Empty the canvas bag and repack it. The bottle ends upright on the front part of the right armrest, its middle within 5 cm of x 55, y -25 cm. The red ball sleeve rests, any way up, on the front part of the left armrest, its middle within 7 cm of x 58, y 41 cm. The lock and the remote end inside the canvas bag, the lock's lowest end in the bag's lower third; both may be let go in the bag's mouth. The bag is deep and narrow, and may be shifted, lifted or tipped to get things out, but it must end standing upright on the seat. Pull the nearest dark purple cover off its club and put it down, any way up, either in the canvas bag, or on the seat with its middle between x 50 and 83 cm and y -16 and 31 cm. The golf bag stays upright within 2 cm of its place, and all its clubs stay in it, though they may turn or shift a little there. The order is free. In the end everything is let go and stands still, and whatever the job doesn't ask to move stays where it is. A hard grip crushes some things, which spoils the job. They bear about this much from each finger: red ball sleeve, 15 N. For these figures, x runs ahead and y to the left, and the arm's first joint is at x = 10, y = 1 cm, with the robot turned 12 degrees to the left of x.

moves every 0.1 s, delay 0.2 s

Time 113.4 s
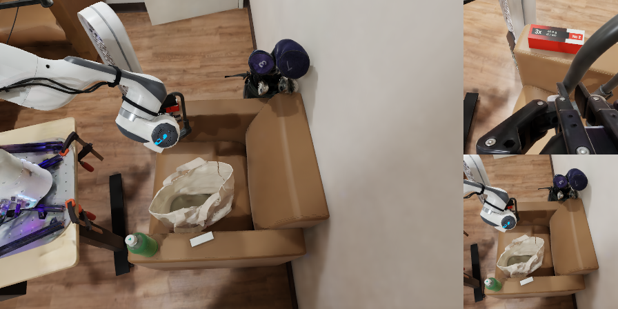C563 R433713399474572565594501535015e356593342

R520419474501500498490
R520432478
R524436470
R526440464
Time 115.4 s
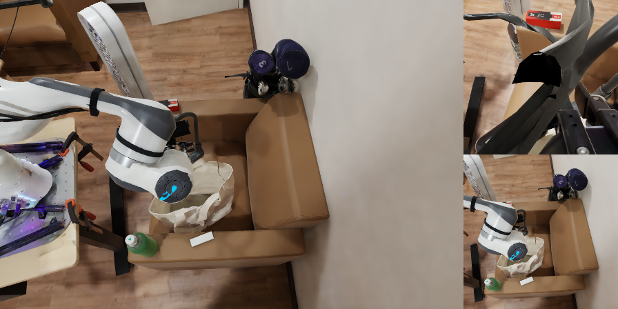C563 R453681351477571566595501532015e358595328

R522477469501497497490
R518477477501498497490
R517477480500498497490
R515477482500498497490
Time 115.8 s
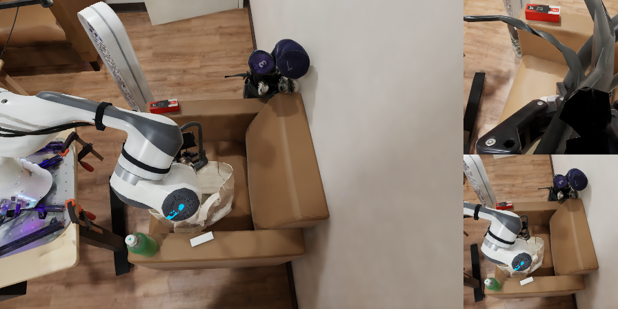C563 R457681343477571567595501532015e363600325

R514476483500497497490
R513476483501498497490
R512476482501498497490
R512477482501498497490
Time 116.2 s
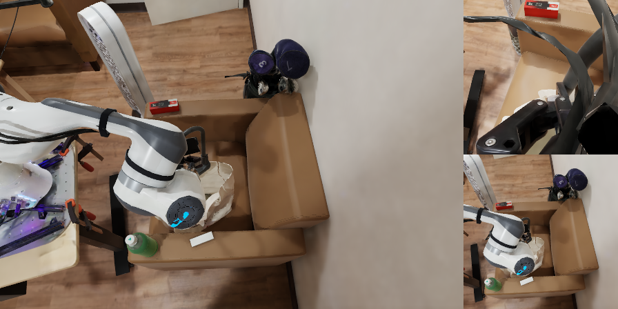C563 R460681339477571566595501532015e365602323

R511477482501498497490
R510476485500498497490
R509476488500498497490
R508476491500498497490
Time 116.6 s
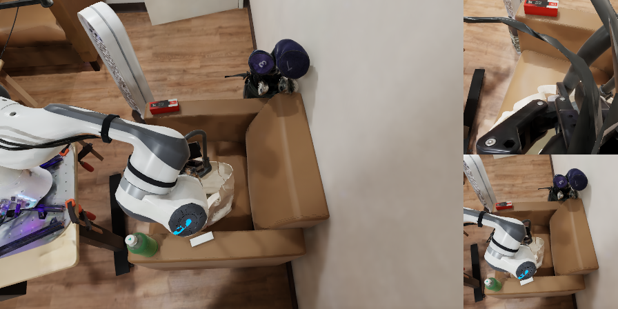C563 R461681336477571567595501532015e366604322

R507475492501498497490
R506476492501498497490
R506476492501498497490
R507478493500499497490
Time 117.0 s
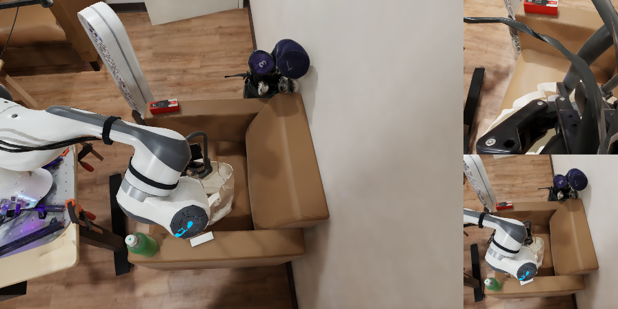C563 R462681336476571566595501533015e367605321

R507483495
R506489498
R503496501
R501500502
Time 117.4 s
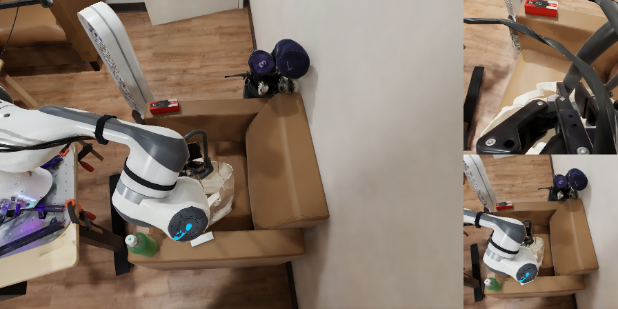C563 R462676333477571566594499534015e367605320

R500503502
R500503501
hold
hold
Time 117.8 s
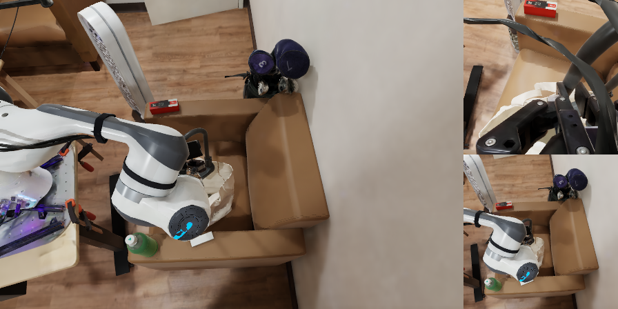C563 R463675334477571566594498534015e367606320

hold
hold
hold
hold
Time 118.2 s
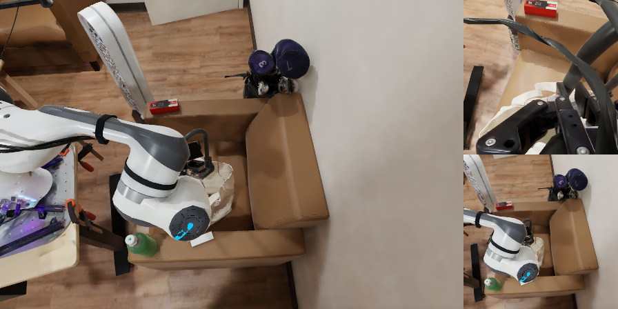C563 R463676334477571566594499534015e367606320

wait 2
R500511501
R500522500
R500533500
R500542500
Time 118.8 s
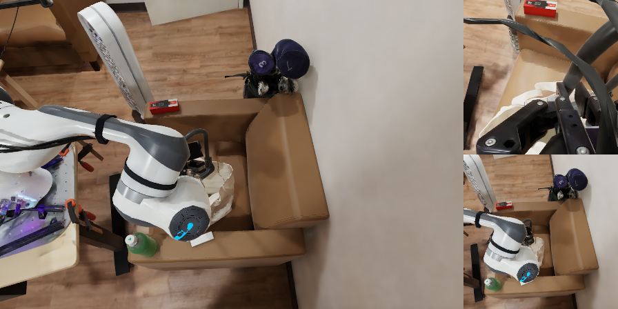C563 R463676333477571566594499534015e367606320

R500547500
R499547501
R499548501
R498548502
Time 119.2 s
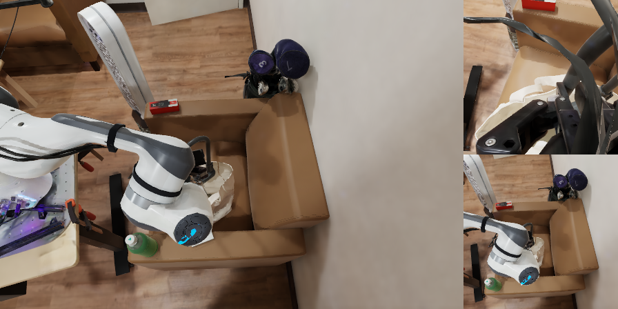C563 R464685333477571567595500532015e369608319

R498551502
R498553502500498498490
R497544502
R497545502
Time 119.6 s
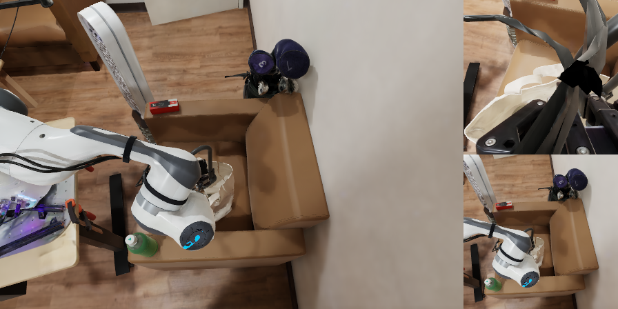C563 R464698333477571567595500532015e372612319

R497546502
R498540502
R497542502
R497541503
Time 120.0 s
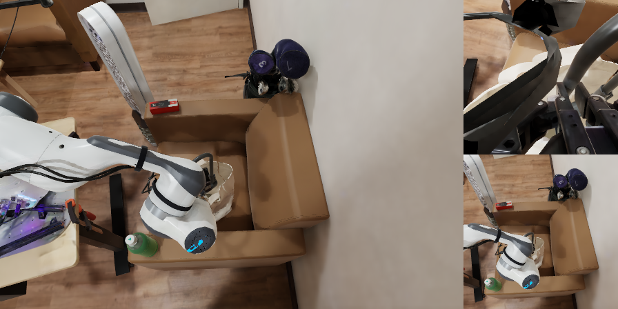C563 R464711332477571567595500532015e375617318

R497539503
R498529503
R498525503
R499521503
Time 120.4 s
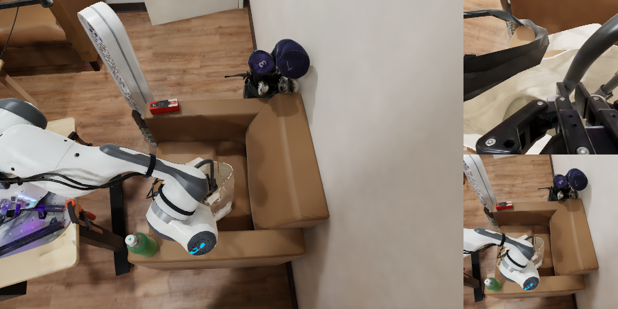C563 R464721332477571566595500532015e377621318

R500520503
R500519503
R500517504
R500516504
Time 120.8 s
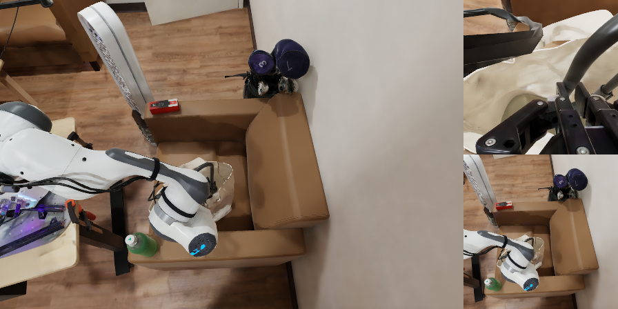C563 R464727332477571566595500532015e378624318

R501515504501498498490
R501514504501498498490
R502513503501498498490
R501511503
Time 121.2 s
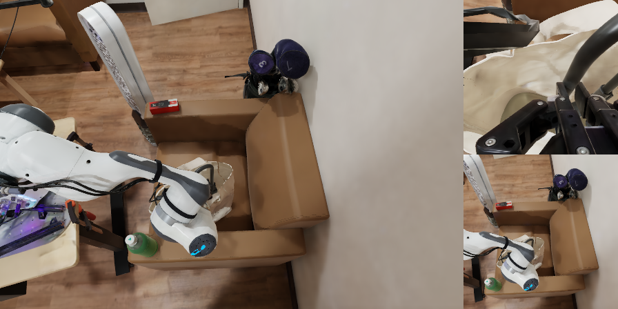C563 R464731332477572566595501532015e379625317

R501508503
R501506503
R501505504
R500505504
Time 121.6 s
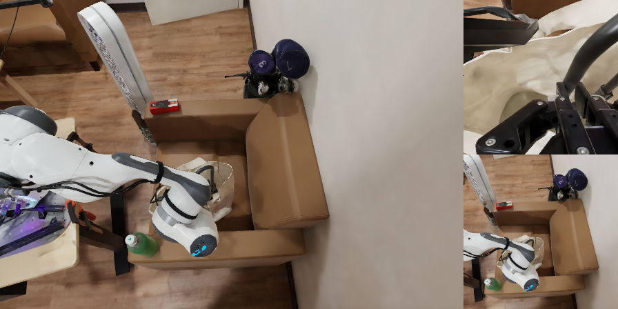C563 R464733332477572566595501532015e379627317

R500505503
R499504502
R499503500
hold
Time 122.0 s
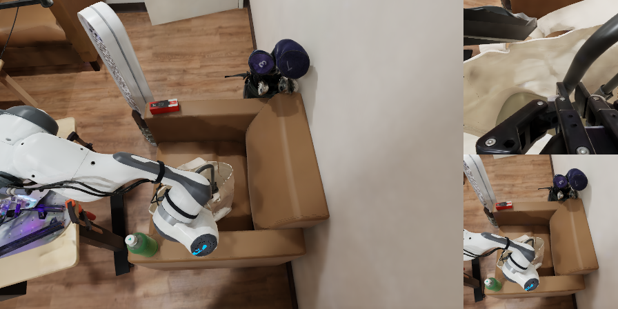C563 R464734333477571566594499534015e380627318

hold
R500499499
R500498499500500500540
R500498500500500500540
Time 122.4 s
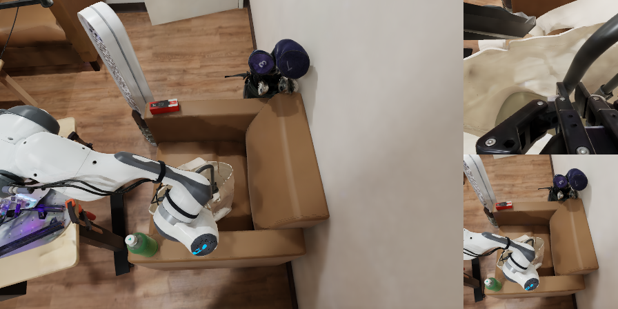C563 R464734333477571566594499534015e380628318

R499499500500500500540
R493504498499499502540
R491509499499499503540
R491511498499500503533
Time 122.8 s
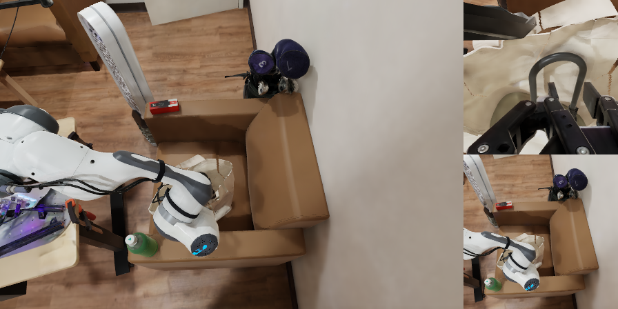C563 R466732333479571567594496534037e380627318

R492511497499500502525
R494510497498500502516
R497507497498500501508
R500504497
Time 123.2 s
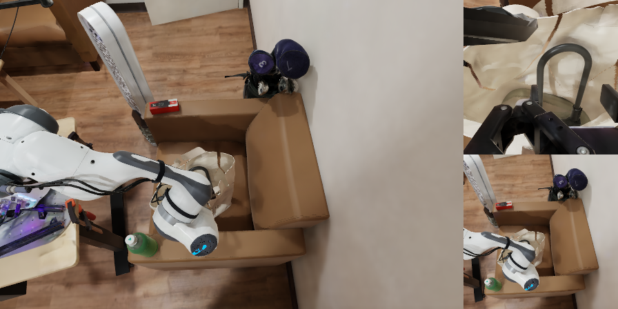C563 R464733333478570567594498534071e380627318

R502502498
R503501498
R503501499
R503500499
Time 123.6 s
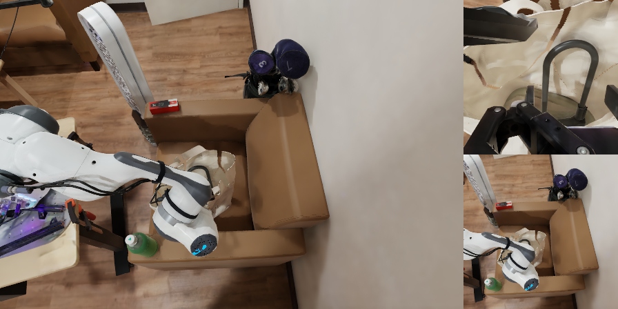C563 R463734333476571567594499535075e380627318

hold
hold
hold
hold
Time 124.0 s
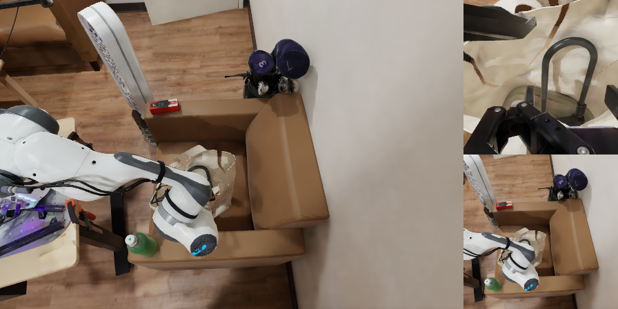C563 R464734332477571566594499534075e380627318

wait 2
R499487501499492497476
R498474501498484494476
R497462501497478492479
R495453502496474491488
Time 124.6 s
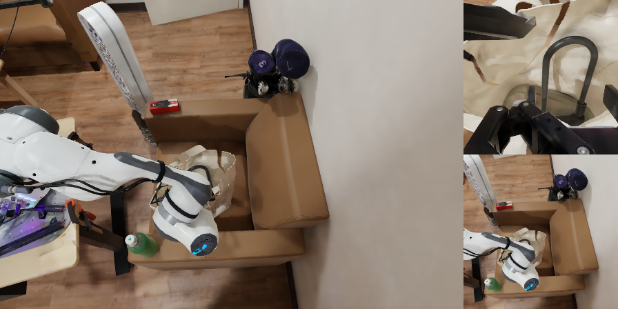C563 R464734332476572565593498536067e380627319

R496454499496472491500
R497459496496471491500
R501471490497471491500
R504480484497471491500
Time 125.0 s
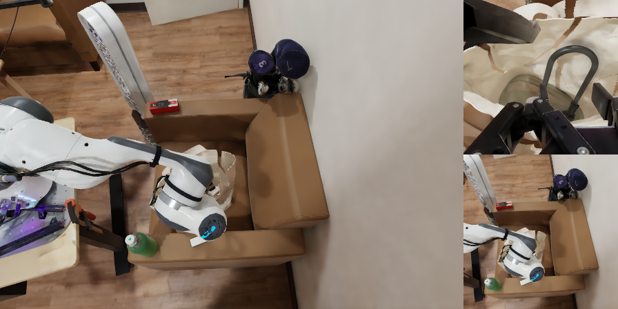C563 R464723331470578554582493557051e379623321

R509490478497472492500
R514497474497471492500
R518503473497471492500
R521507472497471492500
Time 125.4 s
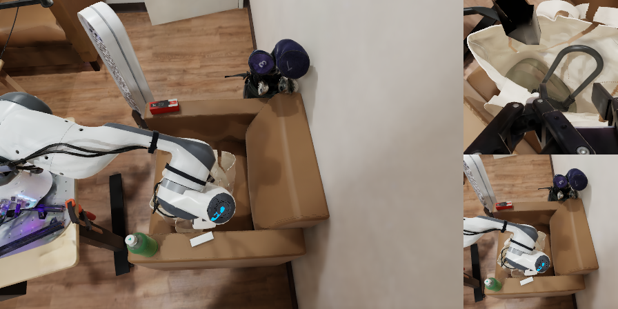C563 R466715326465584541564489576051e379623323

R522508472496471492500
R522507472496471493500
R522506472495470493500
R523506472495470492500
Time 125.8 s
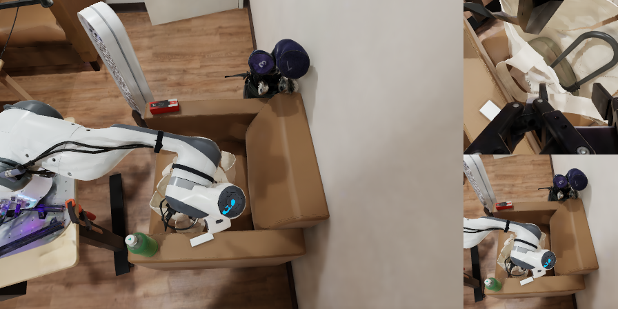C563 R471716317465589528541488591051e382630323

R523506473495470492500
R522506473495470492500
R521507473495471492500
R521510473495471492500
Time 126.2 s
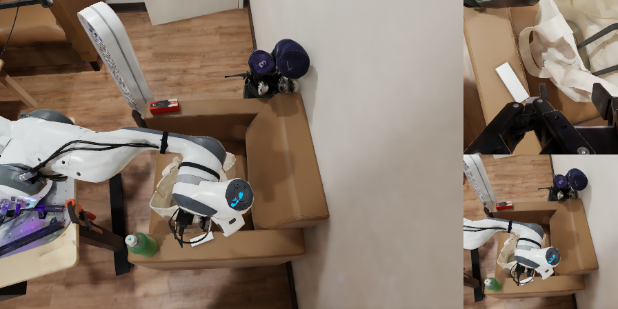C563 R478717308467594514514491599051e385638323

R516521475495473492500
R510531477495474492500e496481506
R499541482496478495500
R487545486497482498500
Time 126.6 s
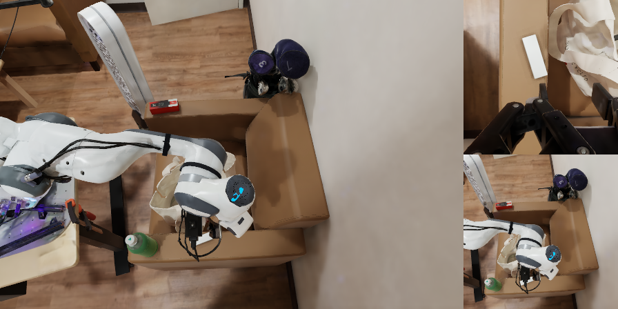C563 R484720299475597501489496599051e385641323

R480542489498485499500
R478539491498487499500
R477535492498489500500
R478529494499491500500
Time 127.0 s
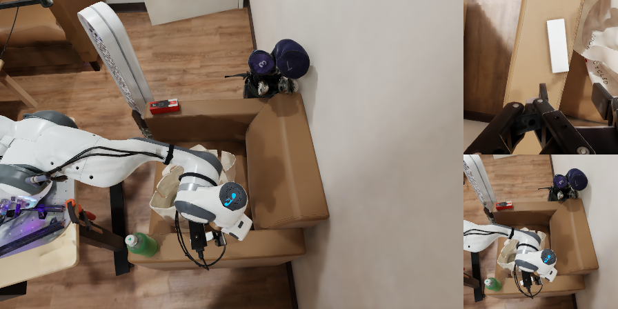C563 R485735294481598495474500596051e385639323

R481522495499492501500
R484517497499494501500
R486513497499495501500
R488510498500496501500
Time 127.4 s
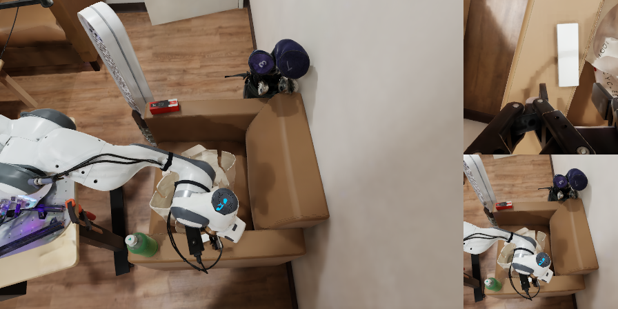C563 R482746293482598492468502595051e384637323

R489508498500496501500
R491507498500497501500
R492507497500497501500
R492508497500497501500
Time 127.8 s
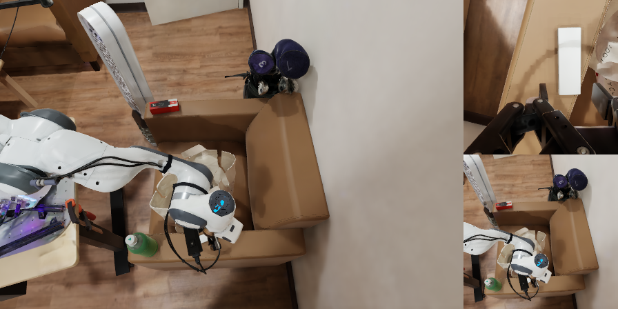C563 R480750292482598492466502594051e384637323

R493509497500497501500
R494508497
R495506497
R496505497
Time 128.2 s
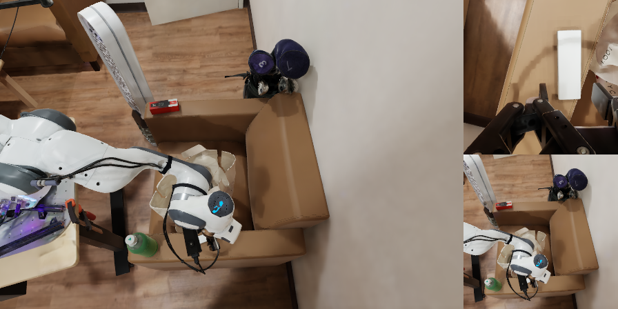C563 R479752292482598492466502594051e384637323

R496504497
R497504497
R497504497
R497503497
R498502499
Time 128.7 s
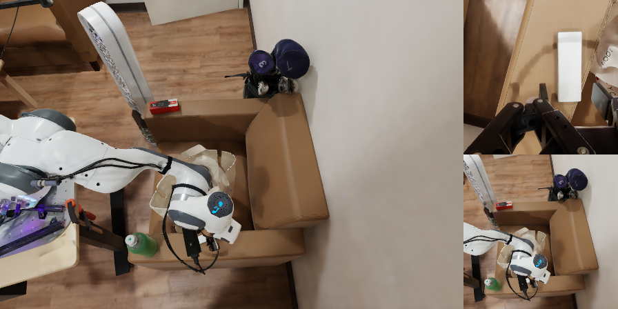C563 R478752292482598492466502594051e384637323

hold
hold
R500499502
R500499502
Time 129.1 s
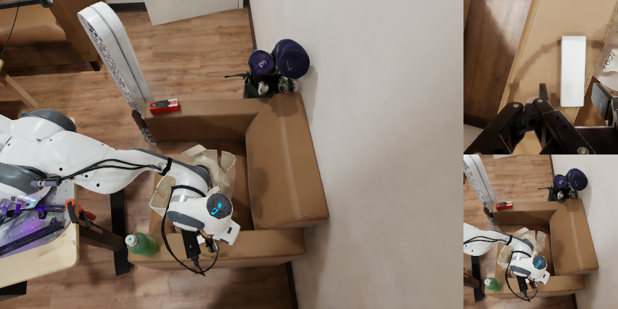C563 R478753291482598491464502593051e384637323

hold
hold
hold
hold
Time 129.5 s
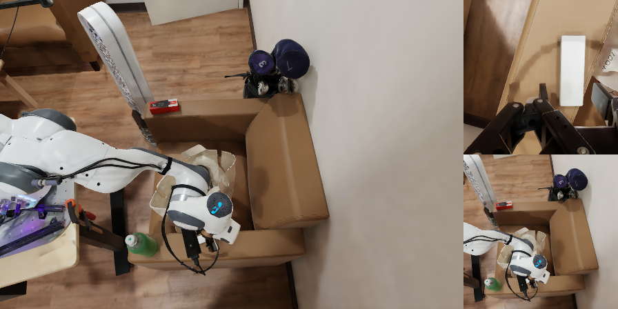C563 R478753291482598491463502593051e384637324

R498502500500500500494
R496504500500500500494
R495504500
R493504499
R492504499
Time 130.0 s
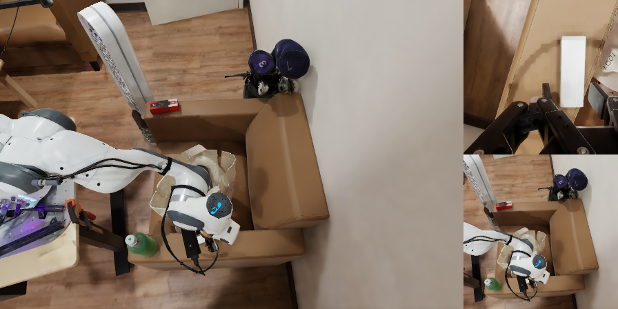C563 R477754291482598491464502593044e384637324

R492503499
R492502500500499500500
R491501500
R492499500
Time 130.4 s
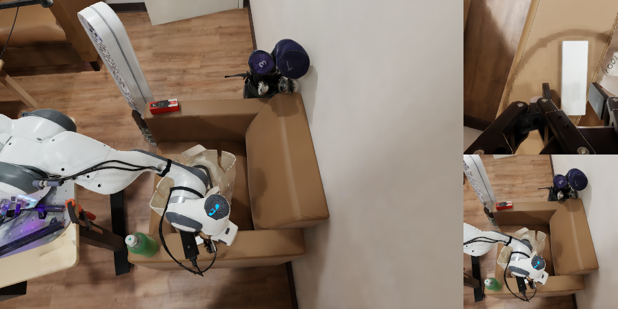C563 R476757291482598491464502593044e384637323

R492500500
R493501500
R494501500
R495502500
